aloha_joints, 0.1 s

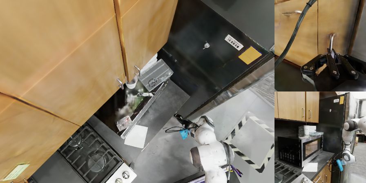R joints -5 44 -14 -128 135 117 -76, 588 -82 -93, 81 37 -45, 41 19 89, 10. Camera 437 300 1589, 26 -10 -96, -37 -93 0
[-0.093, 0.764, -0.242, -2.229, 2.355, 2.041, -1.324, 0.12]

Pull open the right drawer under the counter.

[-0.092, 0.729, -0.266, -2.280, 2.316, 2.076, -1.317, 0.00]
